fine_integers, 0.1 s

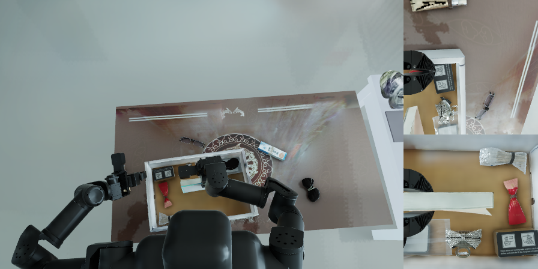R 328 -20 136, -13 12 -98, 99 12 -12, 26. L 367 257 168, 38 -32 -87, 0 -94 35, 0. Camera 78 -20 1470, 34 0 -94, -4 -100 -1
32777,-2029,13586,-19794,-22109,2,2599,36664,25675,16785,27418,1001,5355,0

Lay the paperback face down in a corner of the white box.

32702,-1737,13793,-19718,-22122,-105,0,36680,25662,16783,27422,999,5344,0
